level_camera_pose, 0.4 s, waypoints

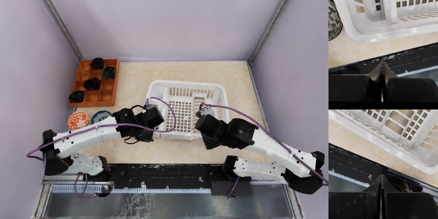R 160 754 257, -20 89 41, 92 3 39, 0. L -92 772 283, 16 92 35, 97 -8 -23, 0. Camera 947, -2 87 48, 100 3 0
R540688314480589541592503539000 L477693321516592535597492477000

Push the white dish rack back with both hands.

R538693314484589544594500534000 L484692320516589542595498469000
